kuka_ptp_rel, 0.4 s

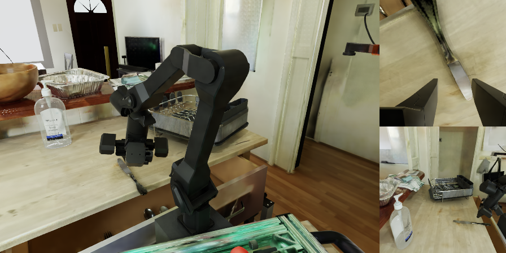R joints 9 74 38 -30 3 -147, 276 34 72, 41 1 -91, 38 91 18, 31. Camera -337 258 451, 75 -54 -39, -58 -81 0

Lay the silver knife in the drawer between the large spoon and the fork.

PTP_REL {A1 5.44, A2 -15.77, A3 -15.68, A4 -0.51, A5 2.08, A6 -16.37}
GRIP(31.3)
